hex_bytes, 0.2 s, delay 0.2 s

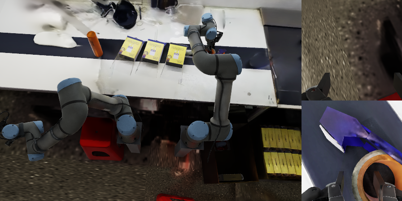R 494 1434 1010, 34 91 -24, -56 0 -83, 44. L -877 1364 297, -46 88 13, 39 7 92, 88. Camera 1475, 0 93 37, 100 0 0

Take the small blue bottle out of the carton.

A208DB72983876990E49B800800800800800800000
